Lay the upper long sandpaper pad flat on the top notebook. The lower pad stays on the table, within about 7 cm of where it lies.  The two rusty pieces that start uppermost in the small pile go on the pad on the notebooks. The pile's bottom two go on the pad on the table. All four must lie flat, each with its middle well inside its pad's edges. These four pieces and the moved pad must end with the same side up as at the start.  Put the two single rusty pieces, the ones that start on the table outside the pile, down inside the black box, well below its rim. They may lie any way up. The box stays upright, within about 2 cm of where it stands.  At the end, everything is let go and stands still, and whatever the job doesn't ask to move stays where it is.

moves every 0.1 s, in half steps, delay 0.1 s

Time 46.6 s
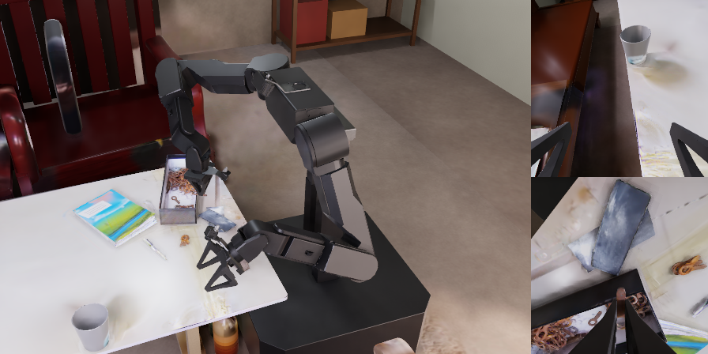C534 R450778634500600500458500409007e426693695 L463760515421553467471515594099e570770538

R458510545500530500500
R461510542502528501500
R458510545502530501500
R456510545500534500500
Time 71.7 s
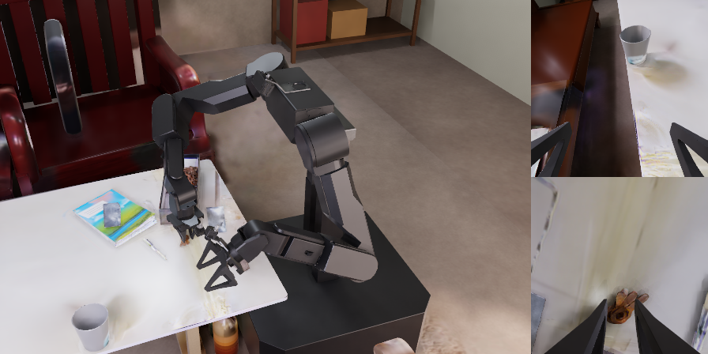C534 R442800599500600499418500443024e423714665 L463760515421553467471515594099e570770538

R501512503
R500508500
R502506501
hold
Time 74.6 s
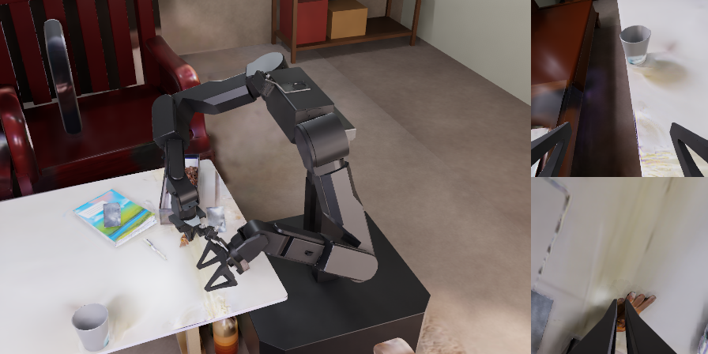C534 R443799600501600500418501443007e423714665 L463760515421553467471515594099e570770538

R494492498
R498496499
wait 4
R497474501500502500500
R496446501
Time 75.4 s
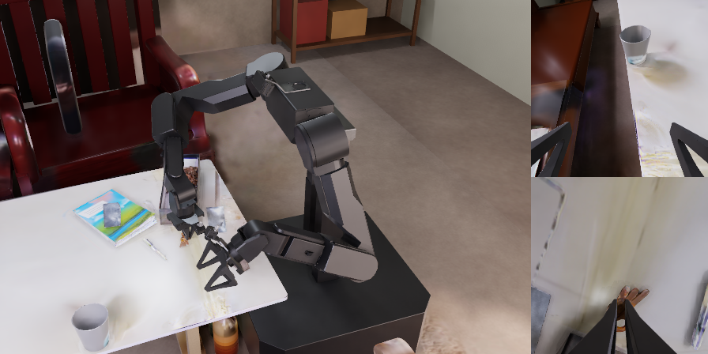C534 R443797600502600501417502444007e423711667 L463760515421553467471515594099e570770538

R460428508497508501500
R434430516497512501500
R415458529501516504500
R415484527501516504500
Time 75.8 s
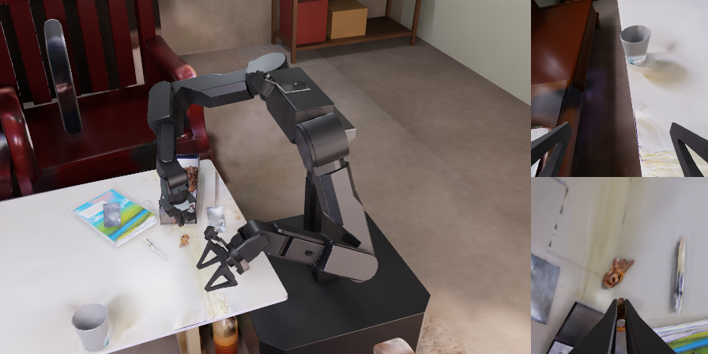C534 R433784603501600499414501448007e421704672 L463760515421553467471515594099e570770538

R421500525502516501500
R418500526502516501500
R412498526501516503500
R413500529501516503500
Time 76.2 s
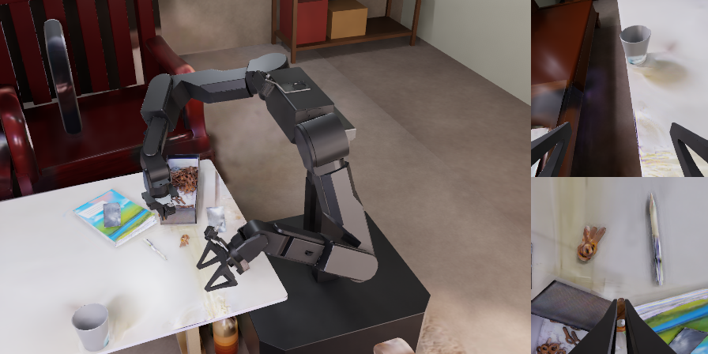C534 R420783607502600500411501455007e421700675 L463760515421553467471515594099e570770538

R415504527501516503500
R415504529501516503500
R413502529501516503500e501502503
R410502530501518503500e500504500
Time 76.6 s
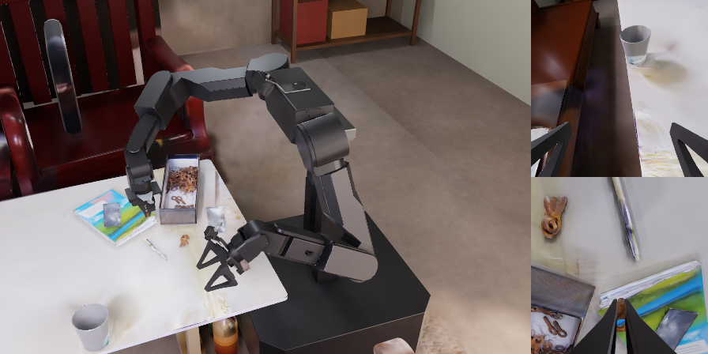C534 R406783612502600500408502461007e421698676 L463760515421553467471515594099e570770538

R412508531501518503500
R420514533504516501500
R419514529503516503500
R420514520501516503500
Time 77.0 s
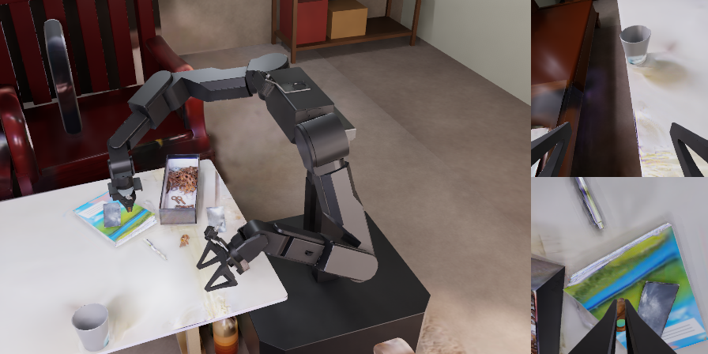C534 R391784618501600499404501471007e421698675 L463760515421553467471515594099e570770538

R432512516501514503500
R436518517503512503500
R447524514502508501500
R463520509504508501500
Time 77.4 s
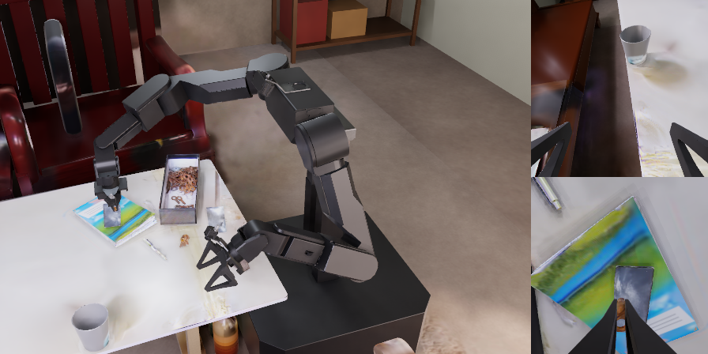C534 R379786620501600498403500476007e420699670 L463760515421553467471515594099e570770538

R485532508504506501500
R498542506
R504550506
R510546501
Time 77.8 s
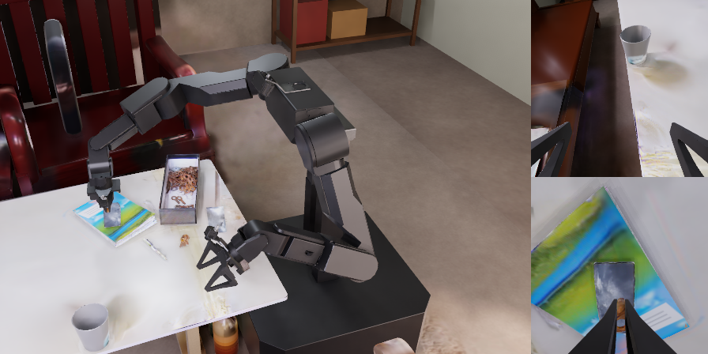C534 R375788621499600497402498479007e420700665 L463760515421553467471515594099e570770538

R510540503
R509536505
R510534508505500497500
R513536506505500497500
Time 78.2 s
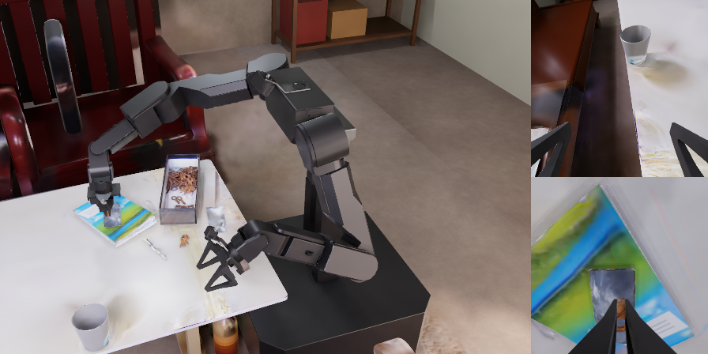C534 R375791621499600497402498480007e420702663 L463760515421553467471515594099e570770538

R511536504
R514538502505498497500
R513538504505498497500
R511532504
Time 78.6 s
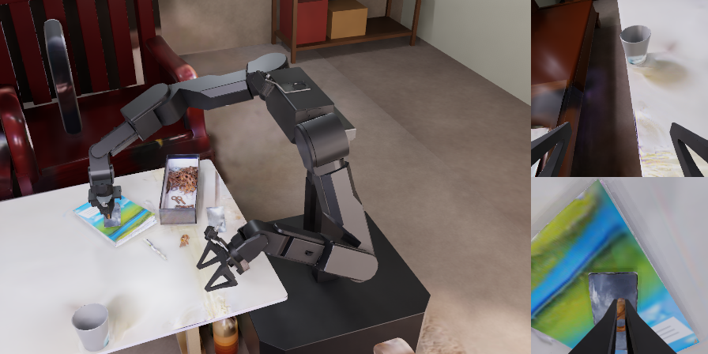C534 R376794620499600497402498479007e421703662 L463760515421553467471515594099e570770538

R511526506
R511524506
R511524506
R511522504
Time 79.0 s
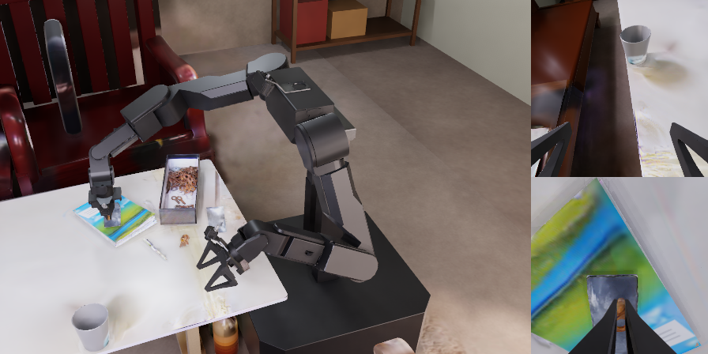C534 R375794620499600497402498479007e421704661 L463760515421553467471515594099e570770538

R511522504
R513518500
R506510502
hold
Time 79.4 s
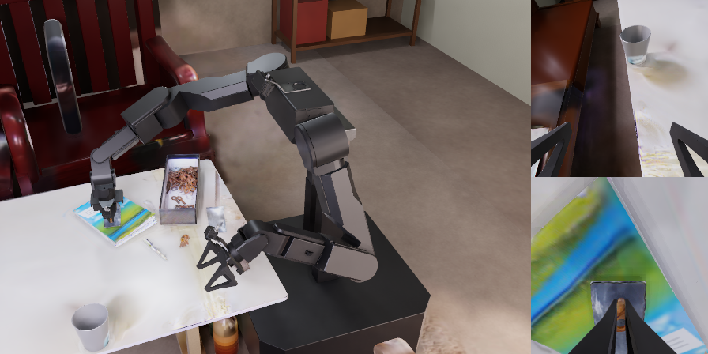C534 R377797621500600499402500479007e421705661 L463760515421553467471515594099e570770538

hold
hold
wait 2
R500500500500500500518
R500500500500500500518
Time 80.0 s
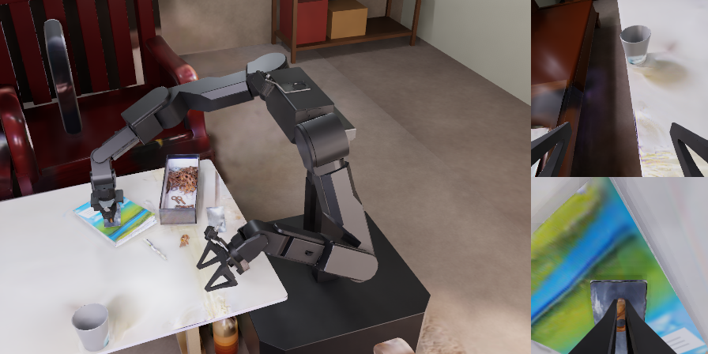C534 R377797621500600499402500479012e421705661 L463760515421553467471515594099e570770538

R500500500500500500513
hold
hold
hold
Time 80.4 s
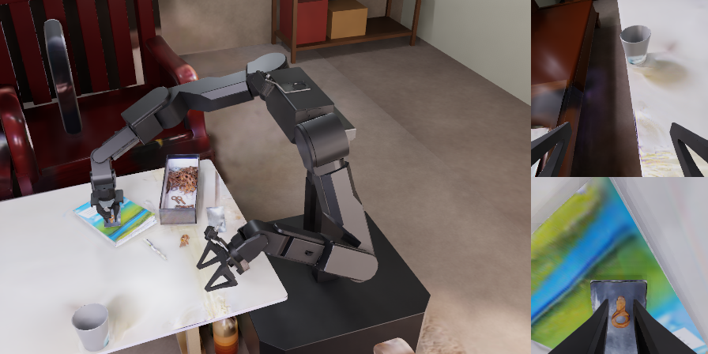C534 R377797621500600499402500479024e421705662 L463760515421553467471515594099e570770538

hold
R505476497500502500500
R509452497500504500500
R539454483494506498522
R550460476495510503522
R571472468494508500514
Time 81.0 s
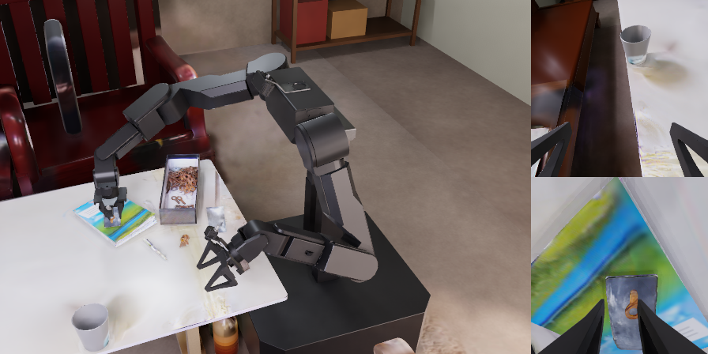C534 R382793621499600503401500488043e421704668 L463760515421553467471515594099e570770538

R557480468492500498500
R561488474493500496500
R566494479496508499500
R583494476495506496500
